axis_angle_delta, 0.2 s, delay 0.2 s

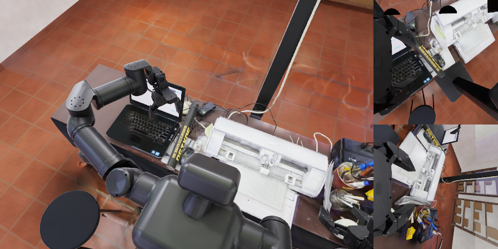R 265 -453 274, 74 31 -59, 39 -92 1, 108. L 397 297 193, -15 -25 -96, -82 57 -2, 108. Camera -123 -32 1135, 48 21 -85, 41 -91 0

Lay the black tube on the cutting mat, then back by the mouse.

left position: -1.0 -4.7 -5.0; rotation: 0.26 0.25 -0.93 28.0
